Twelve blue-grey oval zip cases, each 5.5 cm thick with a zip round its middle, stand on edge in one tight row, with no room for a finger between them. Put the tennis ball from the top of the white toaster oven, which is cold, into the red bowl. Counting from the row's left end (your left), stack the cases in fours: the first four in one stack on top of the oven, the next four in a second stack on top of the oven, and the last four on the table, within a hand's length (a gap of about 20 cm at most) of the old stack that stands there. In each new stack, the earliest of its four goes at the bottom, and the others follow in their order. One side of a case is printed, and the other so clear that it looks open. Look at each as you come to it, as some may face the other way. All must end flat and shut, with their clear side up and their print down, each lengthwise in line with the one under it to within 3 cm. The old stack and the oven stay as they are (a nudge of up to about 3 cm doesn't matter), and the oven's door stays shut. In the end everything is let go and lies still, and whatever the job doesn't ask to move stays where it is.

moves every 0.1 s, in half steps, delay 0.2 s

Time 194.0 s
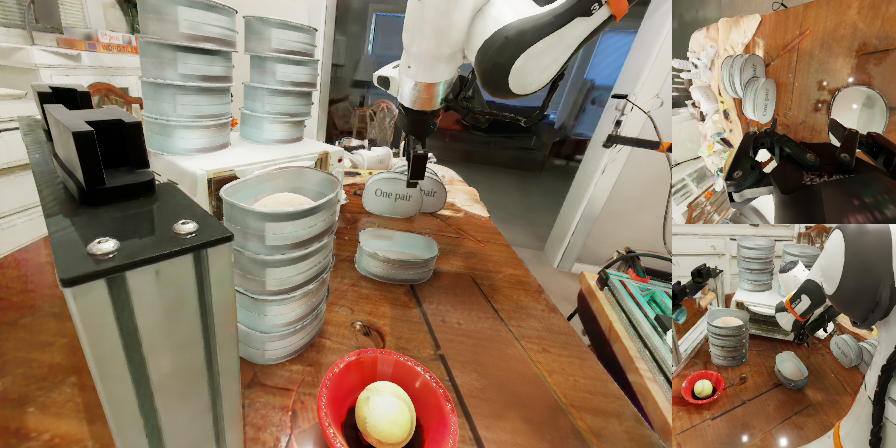C525 R544544420514590541499542409088e626423351

R498522596472500503500
R496526598472500503500
R496528594472500505500
R494530596472498505500
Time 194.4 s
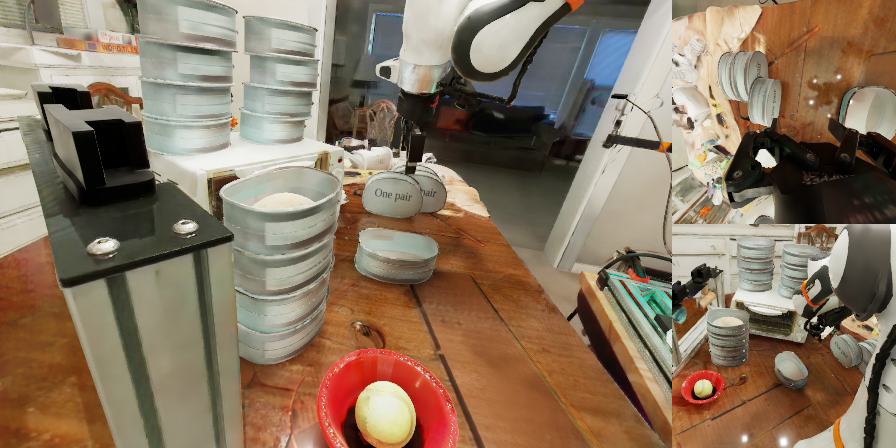C525 R545544433511595528497528404088e625425357

R496532596472498507500
R496532588472498505500
R495530564478498501500
R494528550478496501500
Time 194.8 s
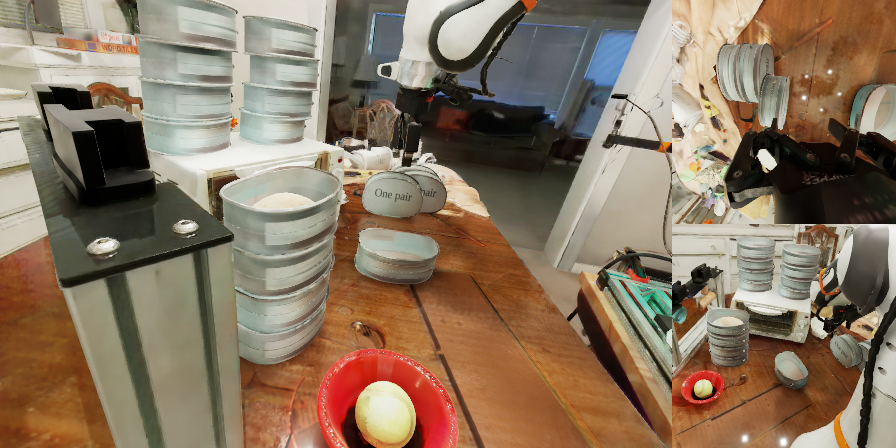C525 R546546448505599516495517401088e622428365

R493528536480496501500
R493524530480496501500
R495524526482498499500
R495522522482498499500
